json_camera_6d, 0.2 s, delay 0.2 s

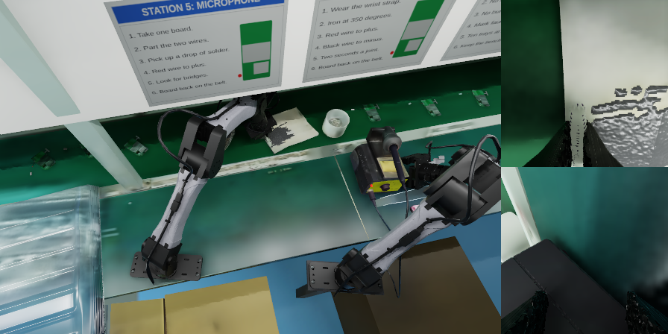R 482 2 897, -54 -15 83, 14 95 27, 52. L 54 -118 1008, 24 35 91, 86 -51 -3, 9. Camera 824, 0 -48 -88
{"right": {"position": [0.482, 0.002, 0.897], "rotation": [0.833, -0.258, 0.490, 0.140, 0.954, 0.265], "gripper": 0.052}, "left": {"position": [0.054, -0.118, 1.008], "rotation": [-0.449, -0.788, 0.421, 0.861, -0.508, -0.032], "gripper": 0.009}}

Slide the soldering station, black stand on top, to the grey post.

{"right": {"position": [0.480, 0.000, 0.893], "rotation": [0.832, -0.259, 0.491, 0.140, 0.954, 0.266], "gripper": 0.052}, "left": {"position": [0.055, -0.113, 1.011], "rotation": [-0.450, -0.776, 0.442, 0.859, -0.512, -0.025], "gripper": 0.000}}
